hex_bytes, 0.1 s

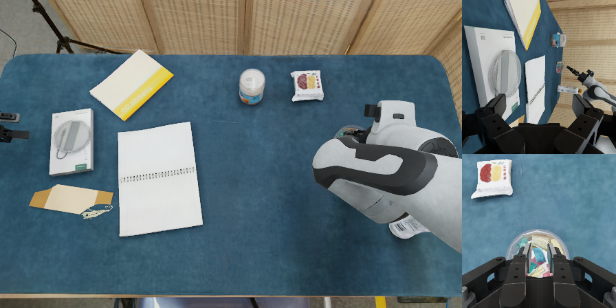R 322 725 341, 4 85 53, 100 0 -7, 22. L -526 705 356, 95 32 8, 31 -95 3, 85. Camera 824, -1 93 37, 100 1 0

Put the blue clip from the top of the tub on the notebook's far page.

800800800800800800BDE8038507F27E57E580700A
